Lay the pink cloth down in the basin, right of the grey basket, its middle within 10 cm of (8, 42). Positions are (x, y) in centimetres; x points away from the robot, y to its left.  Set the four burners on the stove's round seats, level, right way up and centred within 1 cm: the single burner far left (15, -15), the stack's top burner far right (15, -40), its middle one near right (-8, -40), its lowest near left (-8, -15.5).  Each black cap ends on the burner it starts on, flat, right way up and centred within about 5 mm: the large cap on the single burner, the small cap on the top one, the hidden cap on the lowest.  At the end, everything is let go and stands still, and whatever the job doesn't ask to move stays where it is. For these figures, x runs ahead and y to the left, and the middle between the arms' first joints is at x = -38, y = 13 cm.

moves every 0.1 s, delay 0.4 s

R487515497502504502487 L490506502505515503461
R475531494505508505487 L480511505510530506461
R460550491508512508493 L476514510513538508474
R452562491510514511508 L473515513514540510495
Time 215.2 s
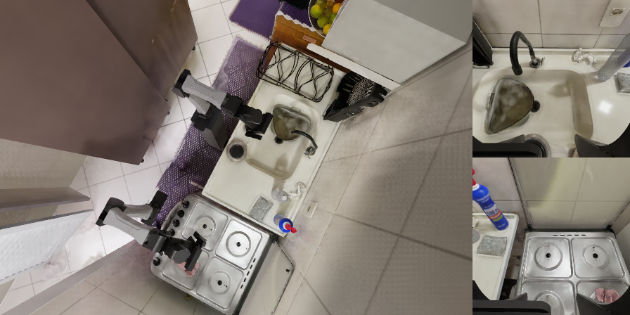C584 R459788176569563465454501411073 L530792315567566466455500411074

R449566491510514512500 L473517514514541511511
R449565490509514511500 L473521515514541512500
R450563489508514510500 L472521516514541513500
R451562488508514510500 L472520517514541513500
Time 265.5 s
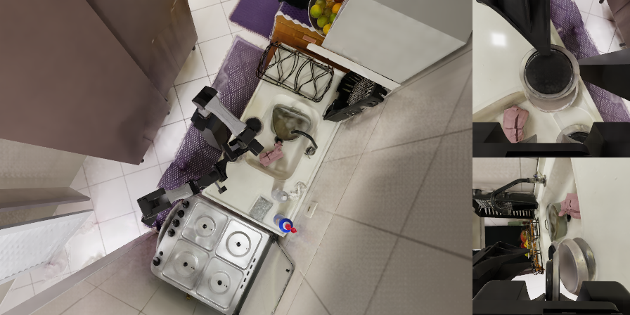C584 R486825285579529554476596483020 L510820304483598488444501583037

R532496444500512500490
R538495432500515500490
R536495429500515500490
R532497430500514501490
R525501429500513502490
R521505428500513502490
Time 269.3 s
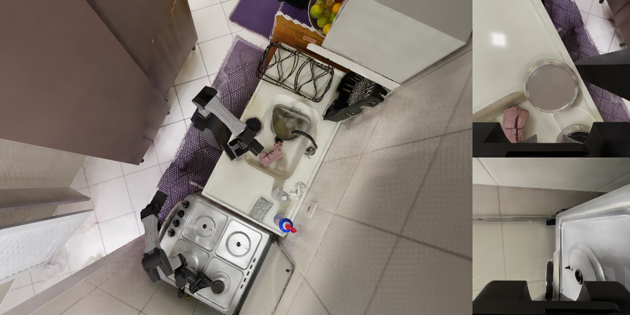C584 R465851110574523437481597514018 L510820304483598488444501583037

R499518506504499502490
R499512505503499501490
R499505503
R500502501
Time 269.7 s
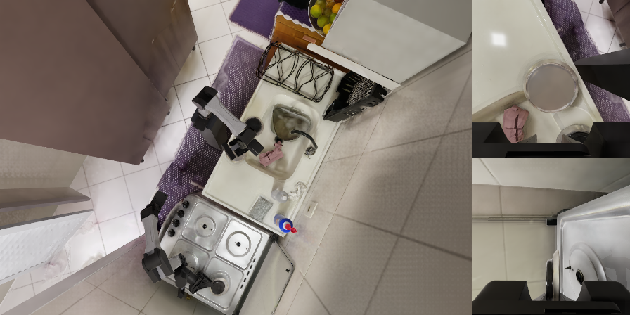C584 R466851110574522437482597513018 L510820304483598488444501583037

hold
hold
hold
R498510501503500503508
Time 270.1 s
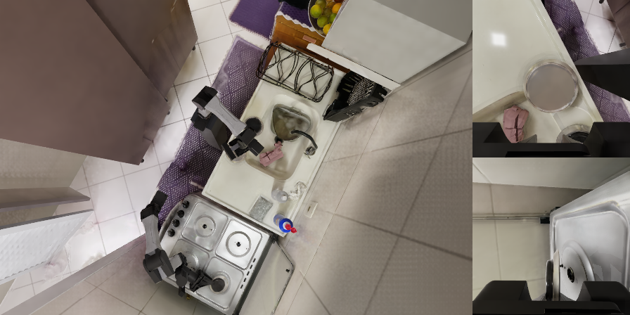C584 R465855111574525438480597515018 L510820304483598488444501583037

R496518502506500505500
R495523503508500508500
R495526503510500510500
R496521501510500511500
R496522501511501513500
R495522502511501513500
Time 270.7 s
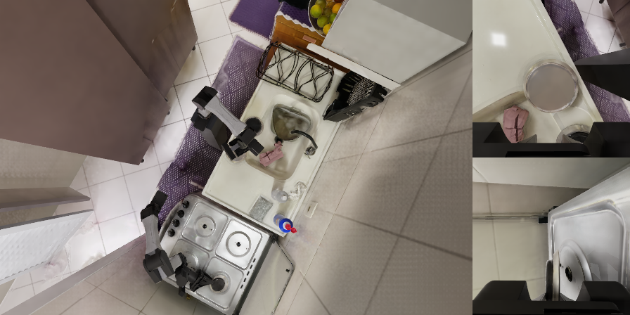C584 R465856111574526438480597517019 L510820304483598488444501583037

R494522504511501513508
R493524504510502512500
R492524505510502511500
R492522505509502509500
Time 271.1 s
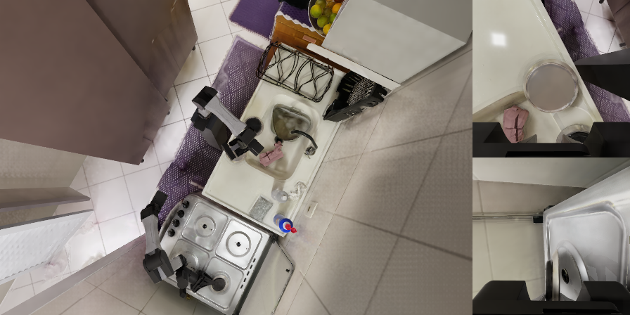C584 R466858110574531441475595519020 L510820304483598488444501583037

R492520505508503509500
R492519505508503508500
R492519505508503508500
R492519505508503508500
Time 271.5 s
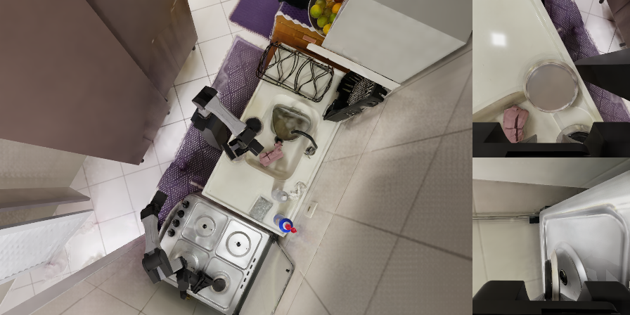C584 R466858110573535442472593522021 L510820304483598488444501583037

R492519506507502508500
R492518506507502507500
R493518506507502506500
R494517506506501505500
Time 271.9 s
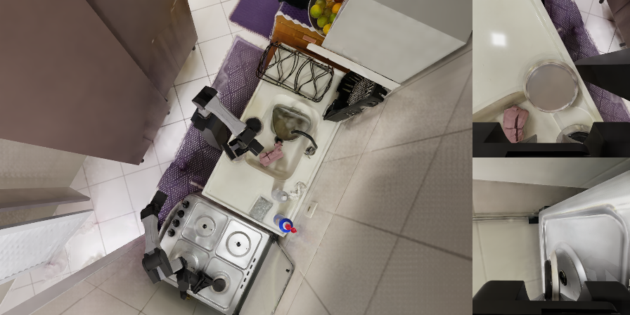C584 R466859109573536442471593522021 L510820304483598488444501583037

R495515506505501504508
R496513506504500503500
R496511506504500502500
R499507505503499501508
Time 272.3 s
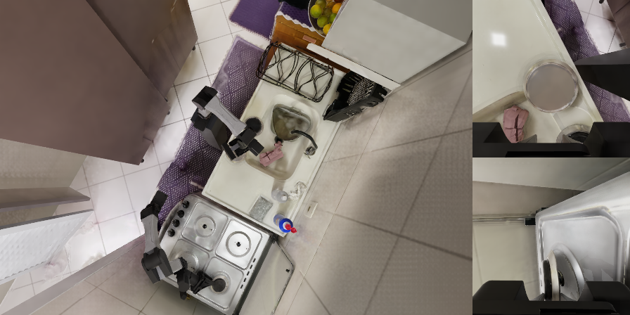C584 R466859109571539442469592524022 L510820304483598488444501583037

R499505503
R500504503
R501501502
R501500502
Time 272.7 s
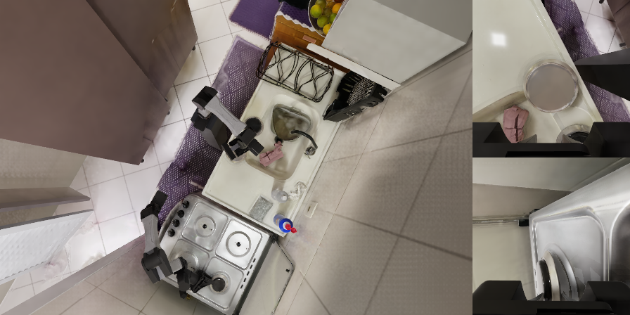C584 R465862110569543442466590527024 L510820304483598488444501583037

hold
R500502503502499501523
R499504505504500503523
R498503505506500505517
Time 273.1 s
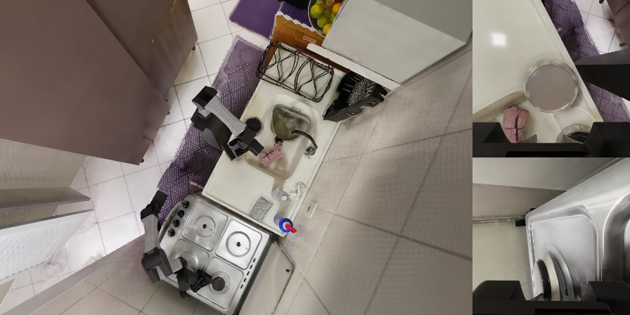C584 R464863111568545443465589529026 L510820304483598488444501583037

R494511508510500509500
R495508506511500511500
R497506505511500511500
R497503505509500511500
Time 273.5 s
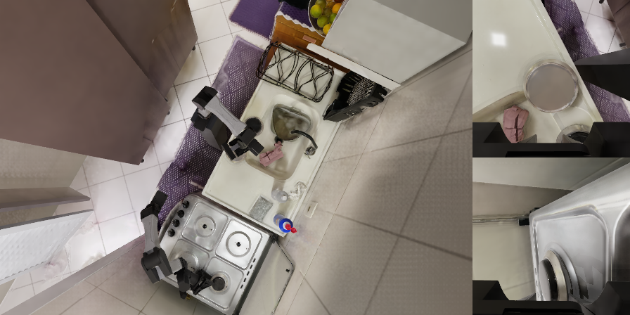C584 R465861110569545443465590528047 L510820304483598488444501583037

R497500505507500509500
R494498507506500508500
R493497509506500507500
R492491511506500506500
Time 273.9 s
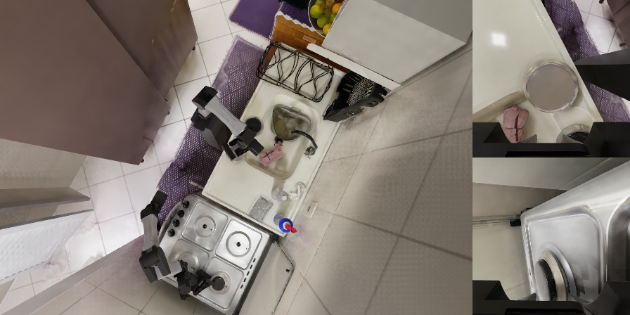C584 R464862111565554447459584535046 L510820304483598488444501583037

R491486512506500506500
R495473509504500505500
R499459504502500503500
R506447495
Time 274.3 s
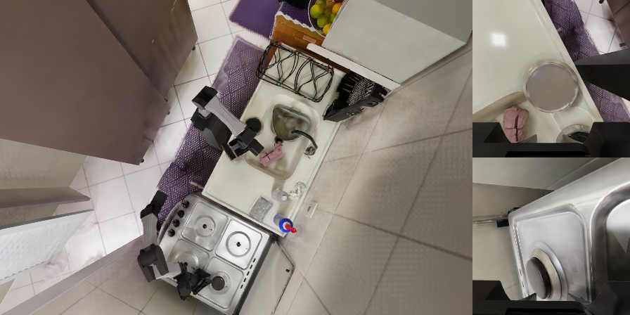C584 R461863114560564452451577542046 L510820304483598488444501583037

R511437487493500497500
R516438479489501494500
R519439474486501492500
R519448474486501491500
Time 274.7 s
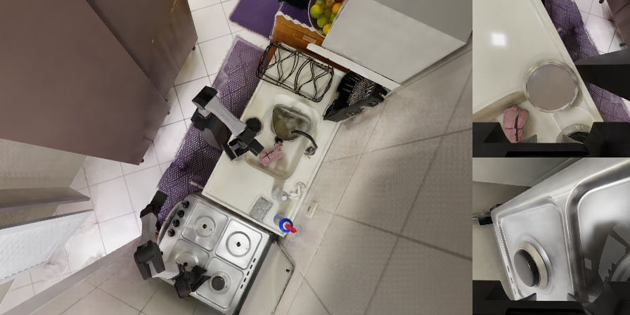C584 R457862120553575460444566550046 L510820304483598488444501583037

R518455475487501491500
R517458475487501491500
R518458474486501491500
R518457473485501490500
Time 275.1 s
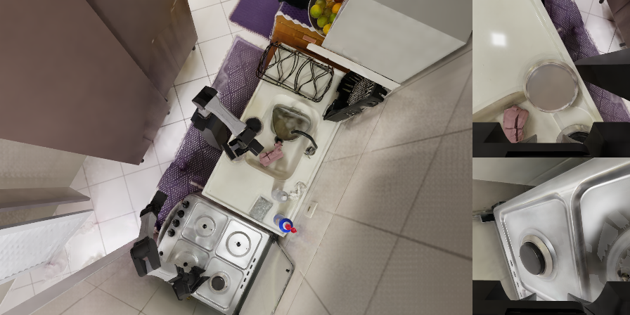C584 R456856122550578463442563552046 L510820304483598488444501583037

R519456472485501490500
R518458474486501490500
R515466477487501491500
R510479484491500494500
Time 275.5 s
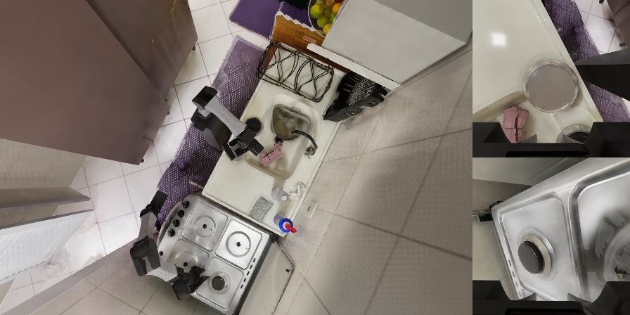C584 R456855122549579464441561553046 L510820304483598488444501583037

R505492492495500497500
R502500497
R501502499
R500503501
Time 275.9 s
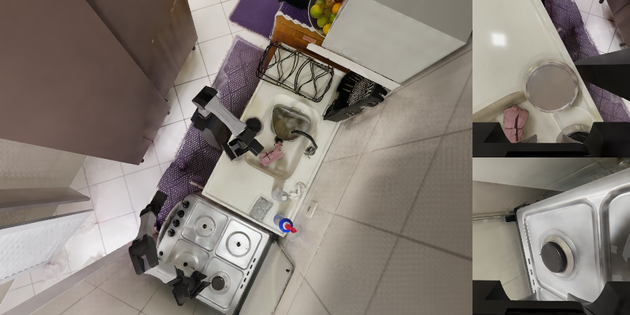C584 R460846117553573457445569547046 L510820304483598488444501583037

R500505502
R499505502
R499505502
R499505502
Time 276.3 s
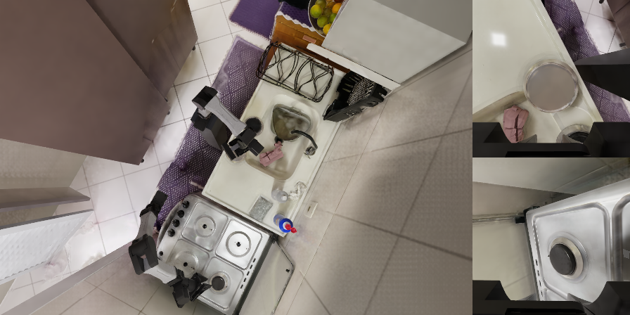C584 R461843115555569453447573544046 L510820304483598488444501583037

R499505502
R499505502
R499505502
R514500517501495499495
R528494532500490498495
R542489549500485497495
R549483558499482496500
R550474561497482494500
R548468560496482492500
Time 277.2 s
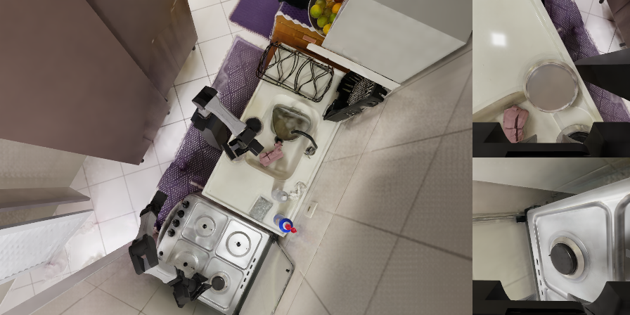C584 R461843115556568453447573543046 L510820304483598488444501583037

R544467562496482492500
R541469564497482492500
R536472567497482492500
R533474570498482492500
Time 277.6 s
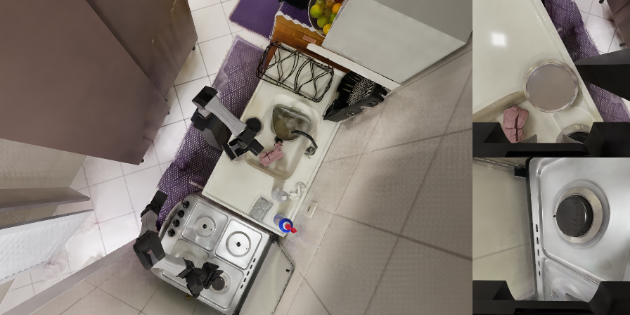C584 R479843135565568467440573532040 L510820304483598488444501583037

R529475572498482492500
R526474573498482492500
R522475574499482491500
R518475575499482491500
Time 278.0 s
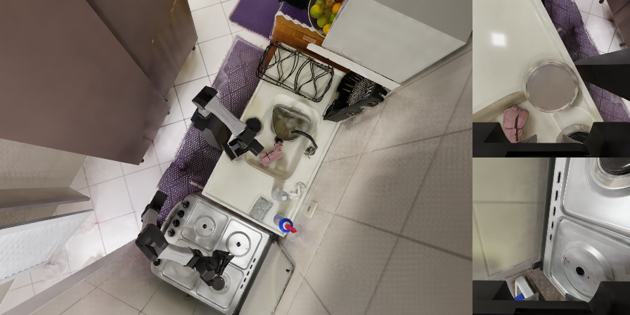C584 R493837157575563480439577517040 L510820304483598488444501583037

R514477576500482491500
R511478577500482491500
R506479578500481491500
R502479578501481491500
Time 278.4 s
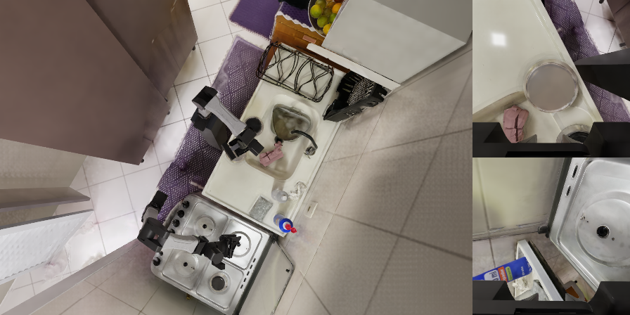C584 R502833182580560496441580503040 L510820304483598488444501583037

R496480577501481491500
R493480577502481490500
R488481577502481490500
R486482577503481490500
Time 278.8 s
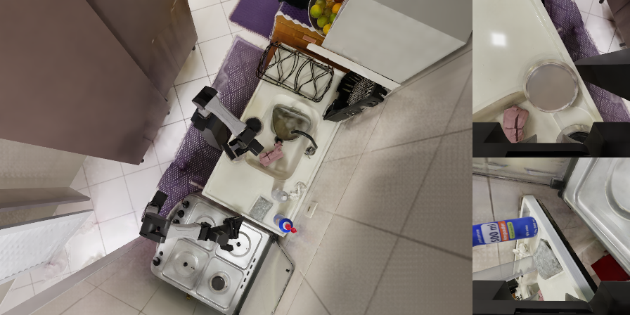C584 R506831205582556511445583493040 L510820304483598488444501583037

R481483576503481491500
R478483574504481491500
R472486572504482492500
R469489570504482492500
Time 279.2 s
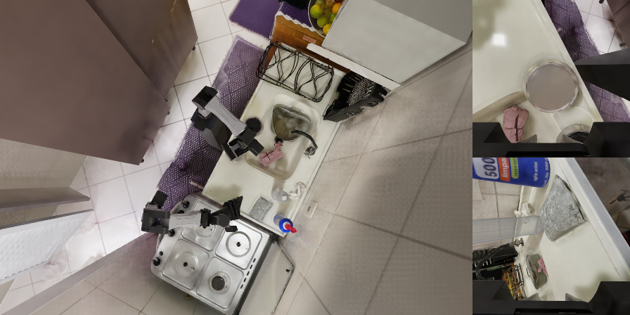C584 R504830235580551533453586481040 L510820304483598488444501583037

R469492562504484494500
R471493553504485494500
R479494536503490496500
R484498524502493497500
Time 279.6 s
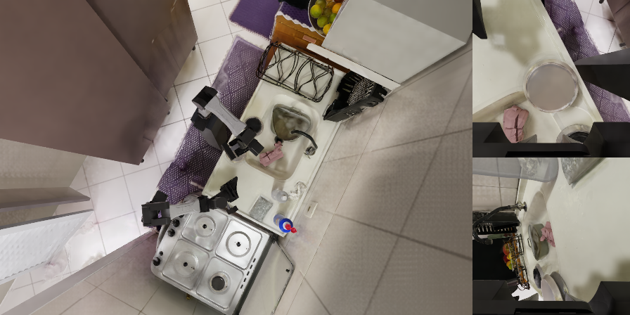C584 R497829258574546549461589475040 L510820304483598488444501583037

R492499511502496499500
R496500503
R498501500
R498502499
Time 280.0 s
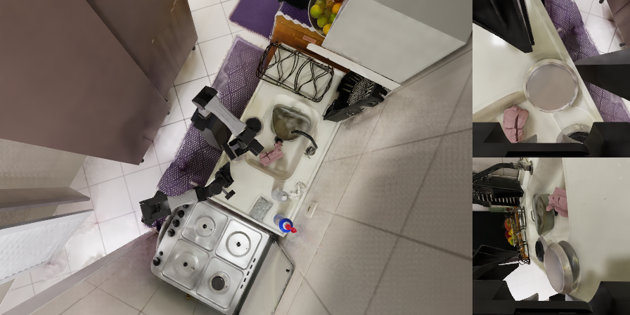C584 R487828278566542563470591471040 L510820304483598488444501583037

R498502499
R499503498
R498503499
R499503499
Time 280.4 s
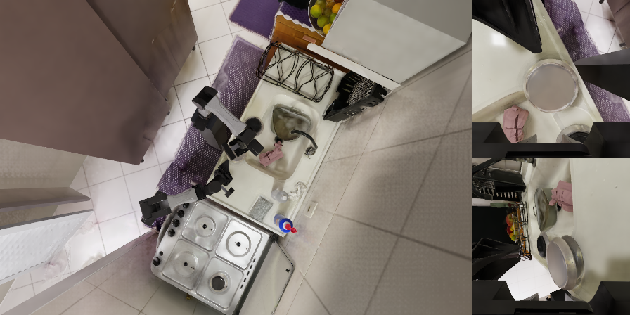C584 R486827281564540565473592471040 L510820304483598488444501583037

R499502499
hold
hold
hold
R505506500500501498500
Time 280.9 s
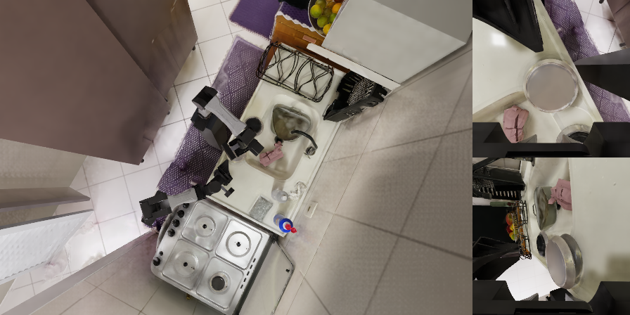C584 R485828281564540566472592471040 L510820304483598488444501583037

R510513501501501497500
R511523502
R511527502500501499500
R511520504
R512511506
R513501509501501496500
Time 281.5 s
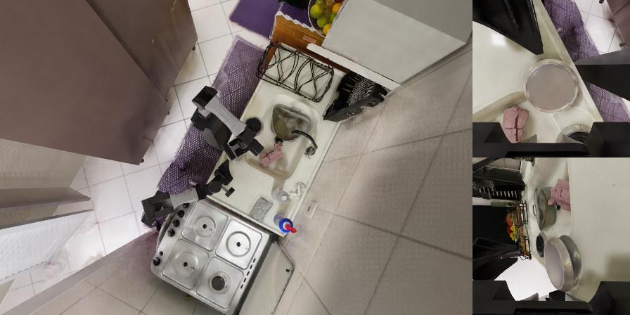C584 R486831281564539566473592472040 L510820304483598488444501583037

R514495512502501495500
R514493513502501495500
R512493515502501496500
R511493515501501497500
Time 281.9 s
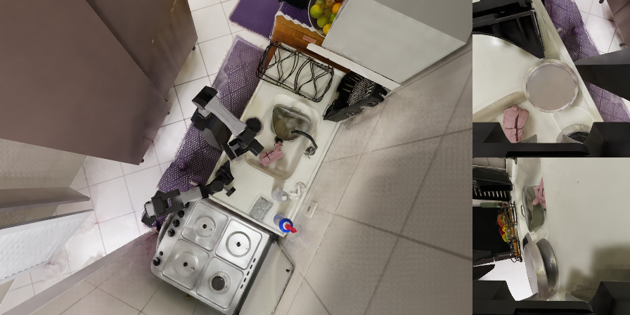C584 R486842281563543565469590471040 L510820304483598488444501583037

R511493515501501497500
R511492513501501497500
R511493511501501497500
R509493509500501497500
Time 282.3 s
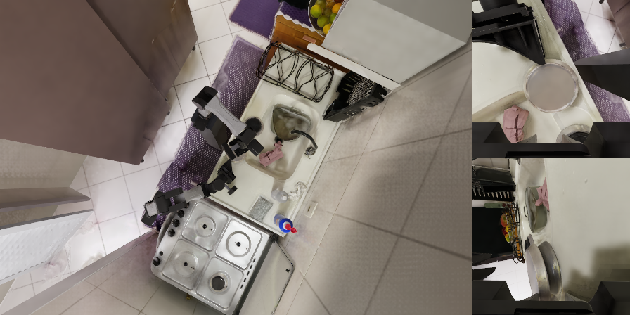C584 R489842283564540566471592472040 L510820304483598488444501583037

R509492508500501497500
R507493507
R507493506
R506495505
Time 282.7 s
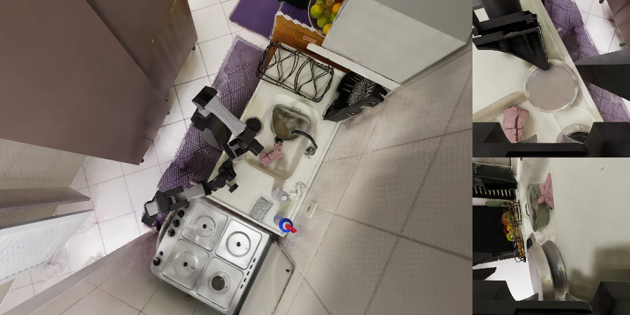C584 R490842287564538567472592473040 L510820304483598488444501583037

R506495505
R506495505
R506494505
R505496505
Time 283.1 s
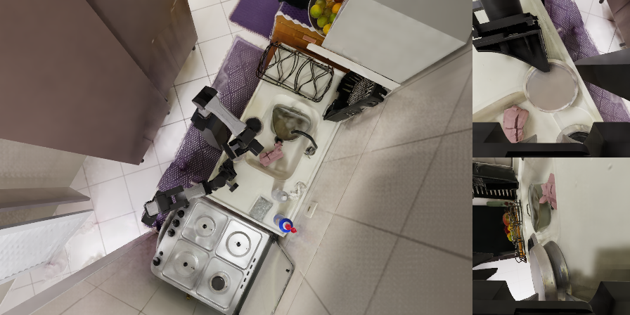C584 R491841287564538567473593474040 L510820304483598488444501583037

R503498502
R501500500500501500460
R500501499500501501460
R500501500500500501473
R498505499499500502481
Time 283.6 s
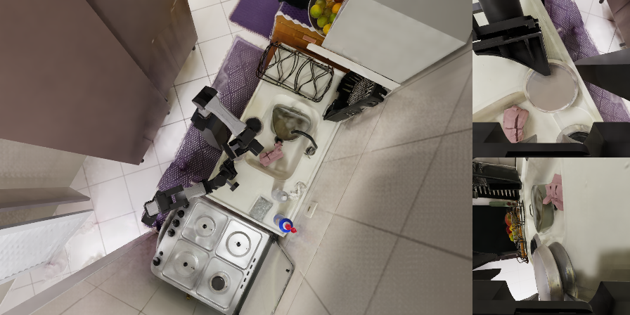C584 R492840289565536567475593474040 L510820304483598488444501583037

R496507498498500503482
R496508498498500503482
R496508498498500503482
R497498499503500498490
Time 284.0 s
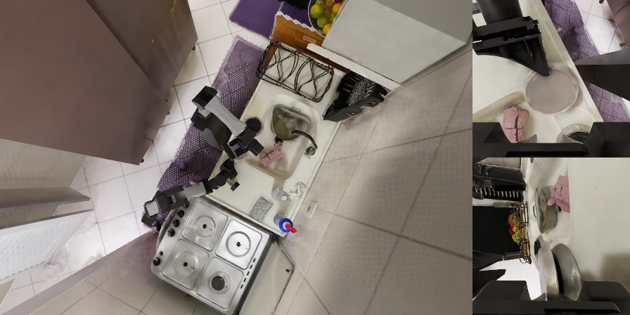C584 R493838289566534567477594475019 L510820304483598488444501583037

R498488500507500493490
R498484500509500492490
R498482500509500492490
R499483500508500493484
R499484500506499494486
R500484500505499495487
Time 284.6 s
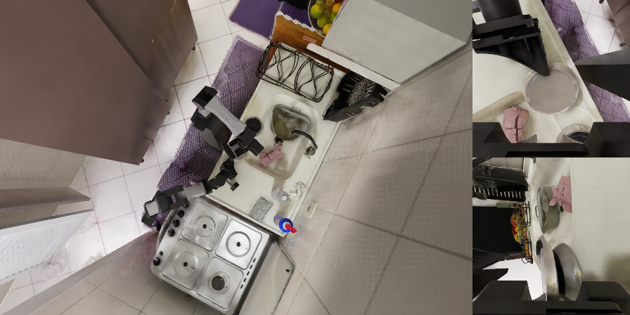C584 R493837289567531567479595477017 L510820304483598488444501583037

R500483500504499495487
R500483501504499495487
R500483501504499495490
R500483500504499495490
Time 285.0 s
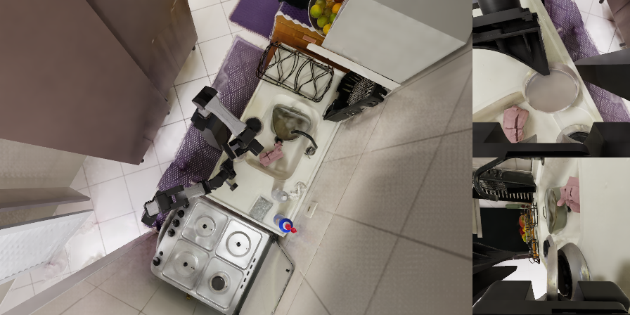C584 R493834289569526568482597482013 L510820304483598488444501583037

R501483500504499495490
R500483500504499495490
R500483501504499495490
R500483501503499494490
R501484502503498495490
R501484502503499495490
R502485502502499495490
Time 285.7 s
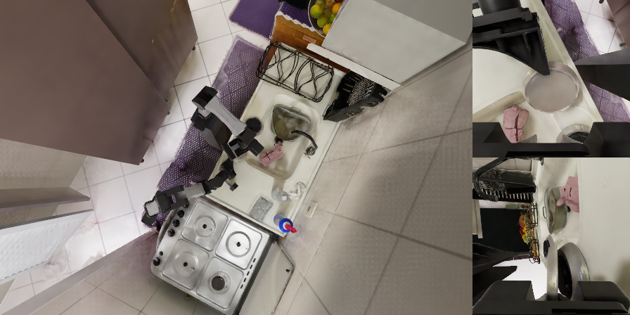C584 R493834289569526568481597483013 L510820304483598488444501583037

R502487501502500496490
R502490500501500497490
R502493500
R501497500
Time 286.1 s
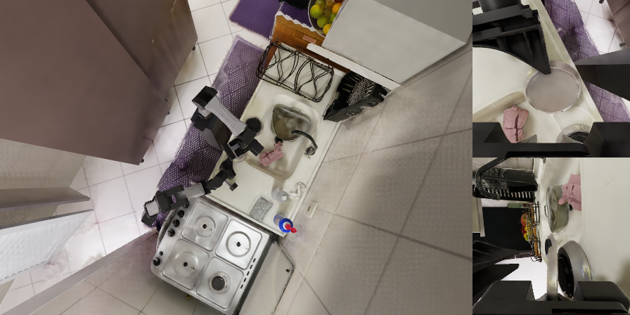C584 R492834289568524569482597484013 L510820304483598488444501583037

hold
hold
hold
R506500479499504501490
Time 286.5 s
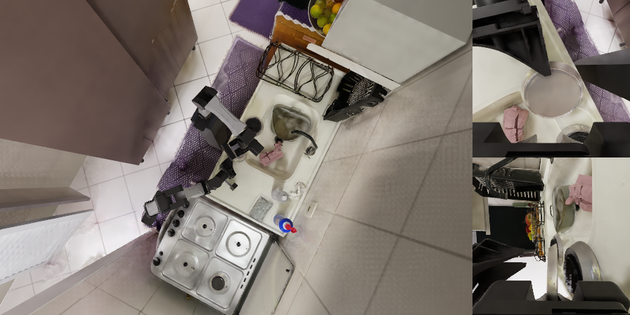C584 R492830290569521570486598485013 L510820304483598488444501583037

R511500458498509502490
R516498435498514503490
R518499422497517504490
R514501419497517505490 L500500500500495500500
R509505421497517506490 L500500500500491500500
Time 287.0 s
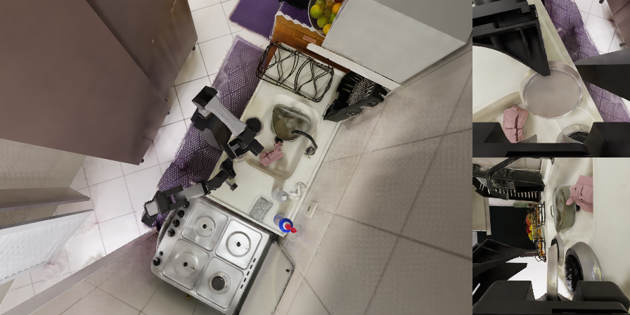C584 R493829288570520569486598486013 L510820304483598488444501583037

R502508422497516507490 L497502501501483500506
R498510422497516508490 L495503501501478499506
R493511422497517508490 L490505502502471499505
R490511422498517508490 L486505503502467499500
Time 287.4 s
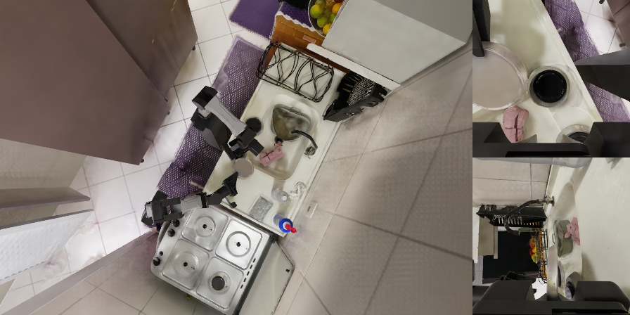C584 R500825265581520555484598488013 L510820304483598488444501583037

R483513423498517508490 L483503502502463498500
R479514423499517508490 L483503502502461498500
R473515425499518508490 L482504503502459498500
R471516427500518508490 L482505503502458498500
